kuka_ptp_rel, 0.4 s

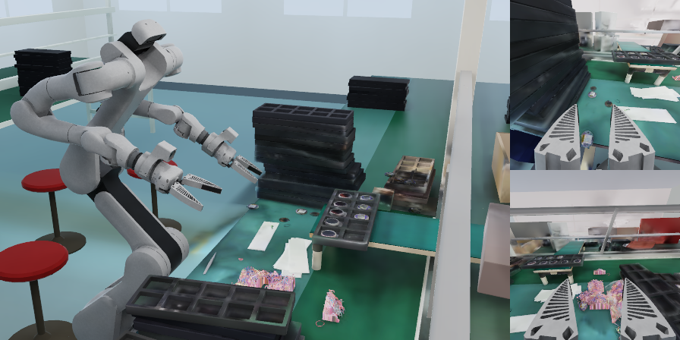R joints -127 3 7 -164 5 -18 5, 345 -258 274, 94 -1 -35, -1 -100 -1, 119. L joints 125 -4 -4 -156 -5 25 3, 297 281 147, 82 11 -56, 14 -99 1, 78. Camera 974 -1609 903, -32 88 -34, 94 34 0

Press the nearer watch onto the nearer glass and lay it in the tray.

L: PTP_REL {A1 -4.26, A2 -2.09, A3 0.20, A4 3.64, A5 -0.26, A6 6.57, A7 2.70}
L: GRIP(53.8)
